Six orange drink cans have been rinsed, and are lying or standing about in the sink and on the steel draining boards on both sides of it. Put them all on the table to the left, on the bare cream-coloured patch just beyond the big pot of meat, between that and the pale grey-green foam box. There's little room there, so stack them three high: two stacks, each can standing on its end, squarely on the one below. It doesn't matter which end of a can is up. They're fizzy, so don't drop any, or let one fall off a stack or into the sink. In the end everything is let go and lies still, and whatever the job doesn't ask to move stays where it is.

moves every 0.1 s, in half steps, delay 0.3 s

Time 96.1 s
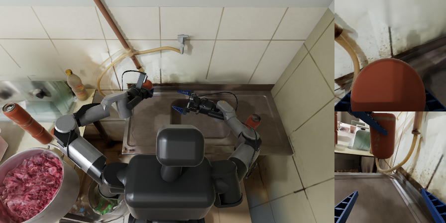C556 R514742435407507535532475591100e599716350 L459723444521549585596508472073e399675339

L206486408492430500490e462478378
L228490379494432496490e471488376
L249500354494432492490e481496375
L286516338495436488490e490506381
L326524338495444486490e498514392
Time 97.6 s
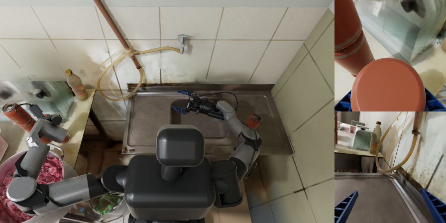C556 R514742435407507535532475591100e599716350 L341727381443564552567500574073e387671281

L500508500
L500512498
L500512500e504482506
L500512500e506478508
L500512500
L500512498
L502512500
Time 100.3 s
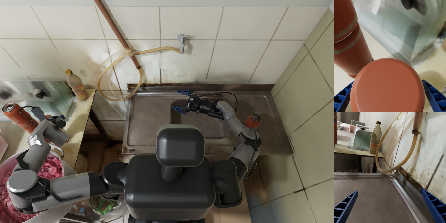C556 R514742435407507535532475591100e599716350 L340731382443563553567499574099e389665283

hold
L519474481
L540444464
L546424456
L548424459
L546426458
L548424459
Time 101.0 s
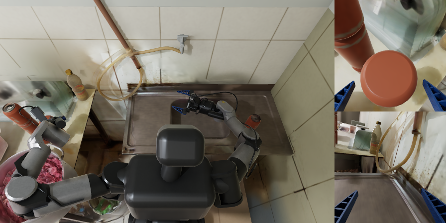C556 R514742435407507535532475591100e599716350 L345725377443563552567500574100e391664277

L527452475
L508480494
hold
hold
R510502499498500498500e504494498
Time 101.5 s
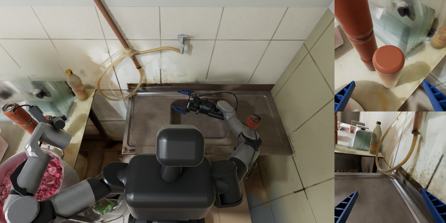C556 R514742435407507535532475591100e600715350 L355710369443563553568499574100e397663266

R534508500497500490500e514484497
R572516502493500482500e528468492
R610518502487502473500e539454486
R650524502480508465500e549442479
R682520496476514461500e554432471
R713516485470520456500e556424461
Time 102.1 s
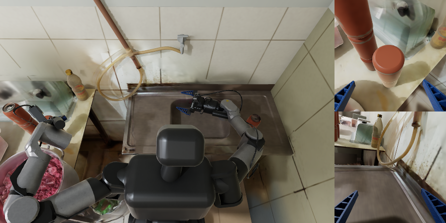C556 R526746434408520534529477593100e604710348 L355710369443563553568499574100e397663266

R736508471466528454500e553420453
R753494455462538454500e549418445
R758480438460546456500e543422440
R751466421464550462500e535428436
R729458408468552468500e527434435
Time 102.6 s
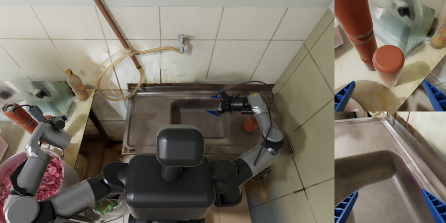C556 R581750427431563537542493590100e617693338 L355710369443563553567499574100e397663266

R704456401469552472500e521444439
R663456405475548479500e515456447
R618462424483538485500e510468456
R569476452490522491500e505482472
R525490481498508496500e503492486
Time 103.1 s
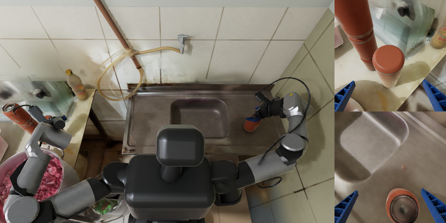C556 R632742407466587536574501567100e623678325 L355710369443563553567499574100e397663266

R504496496
hold
hold
hold
R495530516e499512514
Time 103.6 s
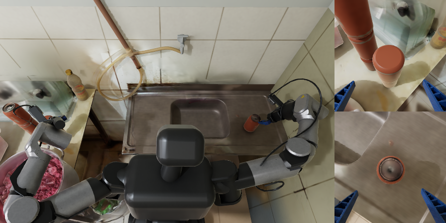C556 R644738398476591535583500556100e624675320 L355710369443563553567499574100e397663266

R479602547e494542540
R459664562e489570557
R460650538e487564547
R479576511e493534522
R498518500
hold
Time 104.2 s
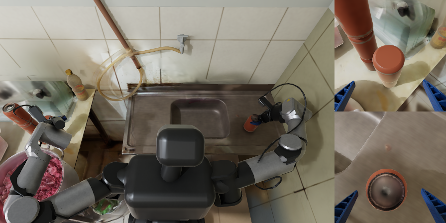C556 R639759408477590536583499556100e623682326 L355710369443563553567499574100e397663266

hold
hold
R500500500500500500460
R500500500500500500460
R500500500500500500463
